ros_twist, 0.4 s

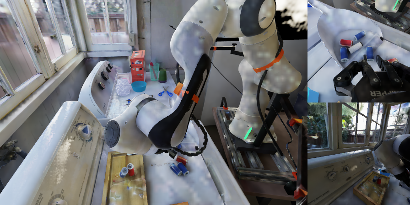R 373 228 46, -47 -55 -69, -76 64 1, 33. Camera 385 679 558, 12 -83 -54, -99 -15 0

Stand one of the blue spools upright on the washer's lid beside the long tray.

twist: {linear: {x: -0.018, y: -0.020, z: -0.022}, angular: {x: 0.01, y: 0.01, z: 0.01}}
gripper: {position: 0.034}
